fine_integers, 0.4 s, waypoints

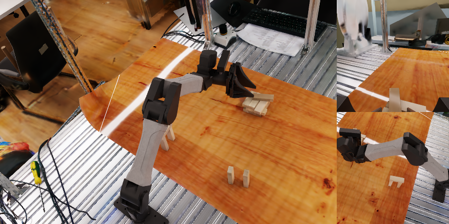R 584 -67 78, 34 -94 -9, -94 -34 1, 42. Camera -165 -516 1002, 41 53 -74, 63 -76 -19
58412,-6746,7768,15382,-10707,14017,4188

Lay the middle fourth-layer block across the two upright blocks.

59261,-9241,6877,15788,-10709,14082,4182
